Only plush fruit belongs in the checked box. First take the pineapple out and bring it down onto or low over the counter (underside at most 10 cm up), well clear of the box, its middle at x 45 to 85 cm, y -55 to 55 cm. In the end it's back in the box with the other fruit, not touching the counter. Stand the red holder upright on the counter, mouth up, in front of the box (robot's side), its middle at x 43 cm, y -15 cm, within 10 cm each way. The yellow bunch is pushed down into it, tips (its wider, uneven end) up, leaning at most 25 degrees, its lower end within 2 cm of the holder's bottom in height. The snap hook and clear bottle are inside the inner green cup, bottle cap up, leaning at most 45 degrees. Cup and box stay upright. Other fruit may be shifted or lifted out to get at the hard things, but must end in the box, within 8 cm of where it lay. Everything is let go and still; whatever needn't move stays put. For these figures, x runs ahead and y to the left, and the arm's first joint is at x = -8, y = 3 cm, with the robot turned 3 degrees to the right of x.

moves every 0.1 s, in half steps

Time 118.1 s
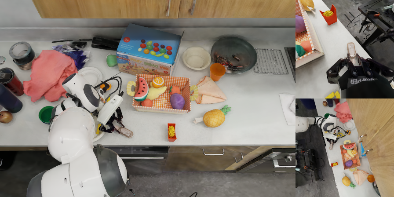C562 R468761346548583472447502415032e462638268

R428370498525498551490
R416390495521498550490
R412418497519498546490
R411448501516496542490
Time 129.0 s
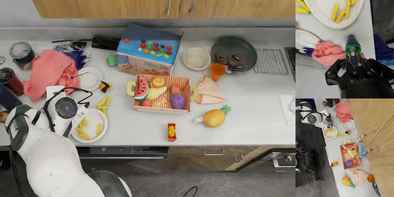C562 R393733357449579533447500416044e468623251

R605476461484528500500
R578490468486524501500
R576494470486524501500
R577492474486526503500
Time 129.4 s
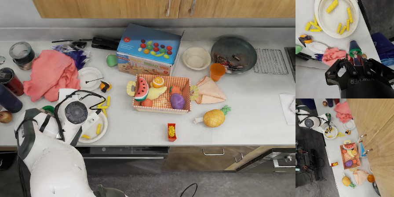C562 R407732353454581535437497423044e472619243

R587490475486530503500
R571488479488526503500
R573486479488526503500
R575486478488528503500
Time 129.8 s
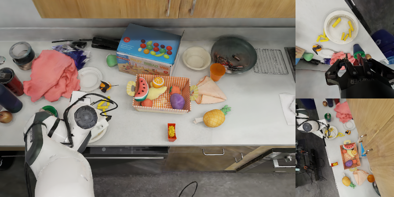C562 R418731351458583537427493432044e475617237

R587486477486530503500
R570488481488524501500
R573486479488524501500
R577486480488526501500
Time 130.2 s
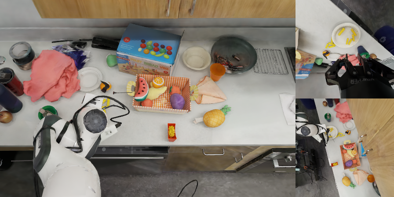C562 R430730349463584539419490443044e477615232

R585486479488528503500
R568486481488524503500
R572486481488524503500
R576486484488526501500
